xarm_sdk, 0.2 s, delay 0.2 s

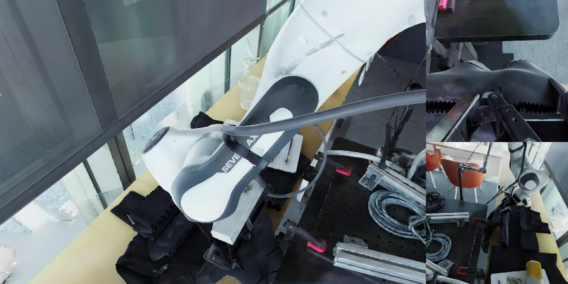R 402 268 106, -55 -7 -83, -6 100 -5, 53. Camera 298 551 747, 40 -60 -69, -83 -55 0
arm.set_servo_cartesian([401.6, 267.7, 105.8, -176.6, -33.8, -178.5])
arm.set_gripper_position(510)

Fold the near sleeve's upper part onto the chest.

arm.set_servo_cartesian([481.3, 279.1, 116.8, -179.8, -44.0, -177.6])
arm.set_gripper_position(148)
